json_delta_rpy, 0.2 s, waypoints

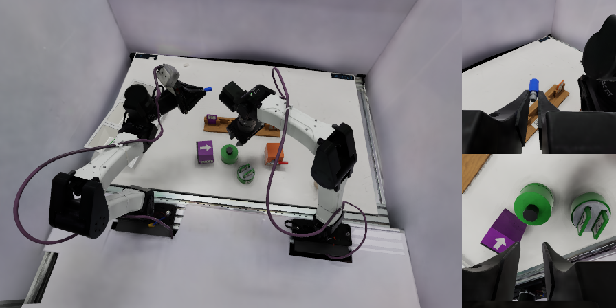R 257 15 145, 25 1 -97, -64 -75 -17, 26. L 324 141 302, 66 -74 10, -75 -66 8, 11. Camera -198 5 891, 47 3 -88, 11 -99 2

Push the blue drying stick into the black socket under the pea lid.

{"right": {"position": {"x": 21.8, "y": -14.8, "z": 72.0}, "rotation": {"roll": 28.3, "pitch": 5.2, "yaw": 2.9}, "grip": 0.29}, "left": {"position": {"x": 1.8, "y": -53.6, "z": 20.3}, "rotation": {"roll": -22.9, "pitch": 14.0, "yaw": -11.5}, "grip": 0.00}}
